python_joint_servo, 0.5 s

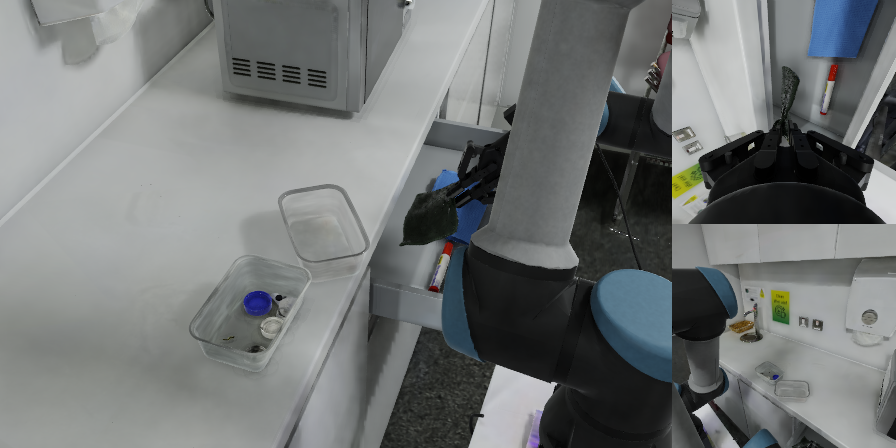R joints -270 -64 124 -126 -49 -20, 294 -404 2, 66 29 -69, -71 -6 -70, 9. Camera 79 621 786, 30 -71 -64, -92 -39 0
arm.servo_j([-4.720, -1.114, 2.160, -2.204, -0.849, -0.349])
arm.gripper.move(0.009)

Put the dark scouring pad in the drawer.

arm.servo_j([-4.598, -0.862, 2.130, -2.524, -0.804, -0.194])
arm.gripper.move(0.000)
